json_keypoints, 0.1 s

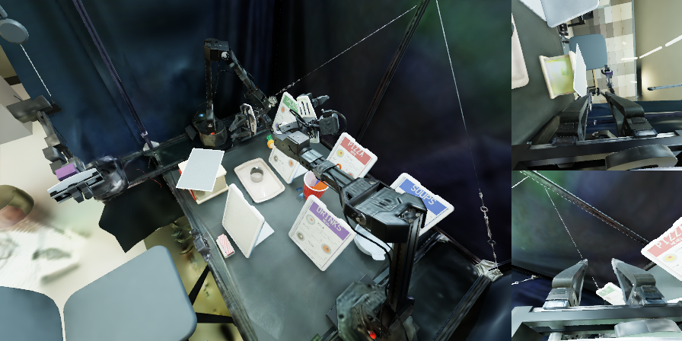R 234 32 366, 99 11 4, 9 -47 -88, 46. L 19 297 179, -96 -29 -5, -8 11 99, 28. Camera -306 -332 772, 37 53 -77, 82 -58 0
{"right": {"points": [114.3, 19.0, 360.8, 230.6, 47.2, 395.0, 236.4, 16.2, 337.0]}, "left": {"points": [133.4, 331.9, 184.8, 16.7, 299.8, 203.3, 20.6, 294.7, 155.4]}}

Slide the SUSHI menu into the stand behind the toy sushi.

{"right": {"points": [114.3, 19.0, 360.8, 230.6, 47.2, 395.1, 236.4, 16.2, 337.1]}, "left": {"points": [120.1, 327.3, 175.4, 3.1, 298.5, 196.8, 4.9, 295.7, 149.1]}}
